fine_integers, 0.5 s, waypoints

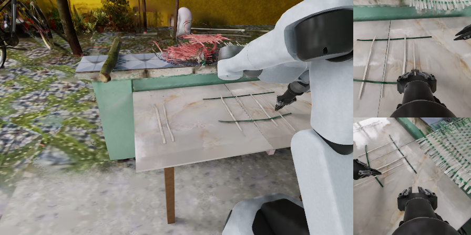R 506 -309 71, 23 36 -91, 83 -55 -1, 27. L 385 -114 22, 40 -3 -92, -6 -100 1, 6. Camera -363 597 655, 77 -18 -61, -23 -97 0
50632,-30882,7064,-25375,-13560,-5621,2718,38519,-11447,2160,30573,-870,6319,648

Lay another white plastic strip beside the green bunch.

50614,-30884,7065,-25376,-13553,-5613,2772,38617,-11338,2507,30605,-950,6233,2788
